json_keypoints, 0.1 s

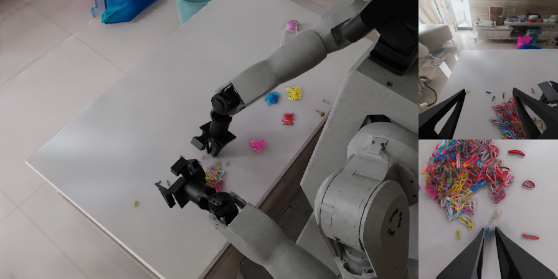R 454 39 13, -5 35 -94, 100 -6 -8, 19. L 446 237 158, 93 -2 -36, -2 -100 2, 89. Camera 21 564 1209, 34 -40 -85, -76 -65 0
{"right": {"points": [460.6, -2.6, 125.4, 434.8, 40.6, 14.7, 474.1, 38.3, 11.7]}, "left": {"points": [334.3, 240.1, 201.2, 445.4, 182.6, 159.4, 447.3, 292.0, 157.3]}}

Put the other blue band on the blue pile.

{"right": {"points": [459.1, -2.8, 121.5, 436.0, 40.3, 10.8, 466.8, 38.5, 8.0]}, "left": {"points": [334.8, 238.0, 202.0, 445.9, 180.6, 160.1, 447.8, 289.8, 158.1]}}
